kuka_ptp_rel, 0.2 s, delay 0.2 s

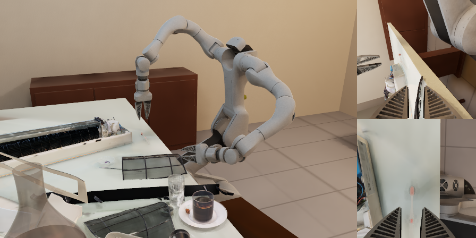R joints 48 -7 -153 -91 -103 31 -48, 516 -155 128, 0 -11 -99, -100 -2 0, 35. L joints 109 69 0 -88 78 -50 43, 397 221 39, 42 -86 -29, 3 33 -94, 26. Camera 963 1684 803, -32 -88 -34, -94 34 0

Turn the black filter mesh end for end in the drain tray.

R: GRIP(36.3)
L: PTP_REL {A1 -5.40, A2 -1.11, A3 3.00, A4 1.68, A5 1.16, A6 -2.11, A7 -0.42}
L: GRIP(27.7)
